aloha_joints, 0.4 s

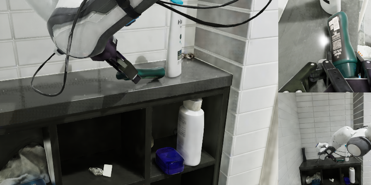R joints 18 75 -21 -47 -23 105 -54, 752 -59 33, -8 -70 -71, -95 26 -15, 41. Camera 245 499 294, 60 -70 -38, -76 -65 1
[0.316, 1.301, -0.371, -0.819, -0.400, 1.830, -0.935, 0.47]

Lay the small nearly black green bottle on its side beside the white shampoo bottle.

[0.371, 1.391, -0.453, -0.780, -0.493, 1.856, -0.888, 0.01]
